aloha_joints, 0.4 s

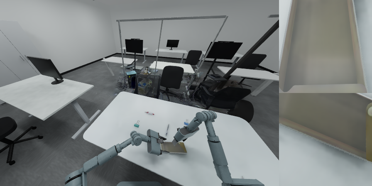R joints 142 -76 -94 -100 26 128 -7, 460 -307 120, -4 12 -99, 34 -93 -12, 88. L joints -125 -103 150 -78 -40 49 44, 446 -214 66, -3 -83 -56, -100 4 0, 88. Base. Camera 212 2 797, 79 0 -62, 0 -100 0
[-2.187, -1.789, 2.613, -1.355, -0.691, 0.852, 0.767, 1.00, 2.475, -1.335, -1.643, -1.737, 0.459, 2.234, -0.123, 1.00, 0.000, 0.000, 0.000]

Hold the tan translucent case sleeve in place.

[-2.190, -1.818, 2.611, -1.312, -0.691, 0.836, 0.781, 1.00, 2.475, -1.335, -1.643, -1.737, 0.459, 2.234, -0.123, 0.99, 0.000, 0.000, 0.000]
